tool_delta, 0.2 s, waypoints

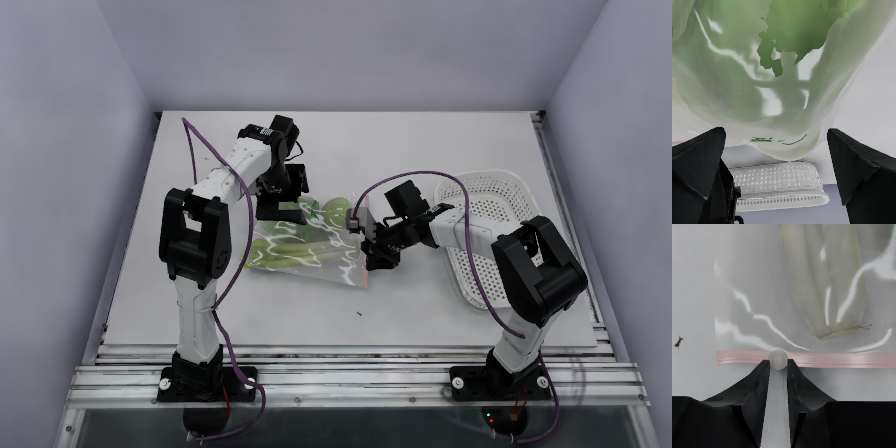R 77 931 431, -70 72 -3, 9 13 99, 15. L -82 874 555, 10 99 5, 2 -5 100, 84. Camera 972, 0 87 50, 100 0 0

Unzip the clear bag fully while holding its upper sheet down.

R510553493495501497485 L509491528505508501500
